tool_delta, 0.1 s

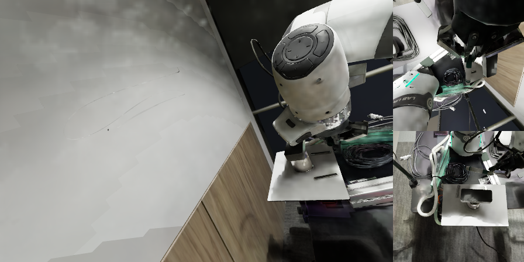R 278 257 415, 38 73 56, -66 -21 72, 18. Camera 437, -9 17 98, 89 45 0

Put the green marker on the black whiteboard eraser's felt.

R493525477524494515482
